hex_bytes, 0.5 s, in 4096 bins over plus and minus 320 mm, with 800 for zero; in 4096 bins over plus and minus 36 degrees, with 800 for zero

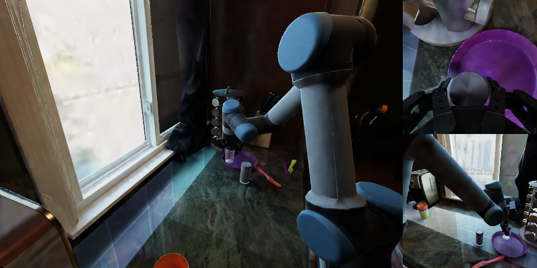R 155 490 887, 9 94 33, 96 0 -27, 49. Camera 551, 1 40 92, 100 -1 0

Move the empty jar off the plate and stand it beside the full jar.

7F18047C57FA7F7810FF0
